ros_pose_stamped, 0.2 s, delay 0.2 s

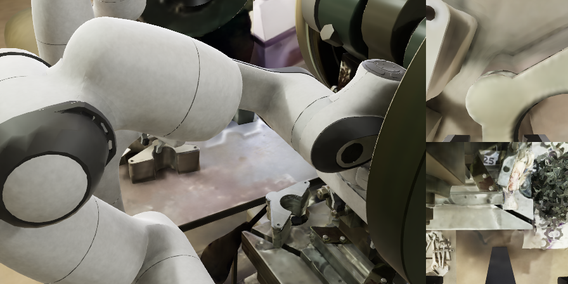R 334 -226 310, 1 1 -100, -2 -100 -1, 78. L 208 440 84, -28 -8 -96, 40 -91 -4, 36. Camera -148 -672 906, 36 73 -58, 90 -45 -1
right_pose: {position: {x: 0.3340, y: -0.2264, z: 0.3100}, orientation: {x: -1.000, y: 0.008, z: -0.006, w: 0.004}}
right_gripper: {position: 0.0779}
left_pose: {position: {x: 0.2076, y: 0.4398, z: 0.0844}, orientation: {x: 0.967, y: 0.206, z: -0.148, w: 0.009}}
left_gripper: {position: 0.0359}

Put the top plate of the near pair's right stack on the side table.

left_pose: {position: {x: 0.2069, y: 0.4380, z: 0.0844}, orientation: {x: 0.966, y: 0.210, z: -0.150, w: 0.013}}
left_gripper: {position: 0.0248}
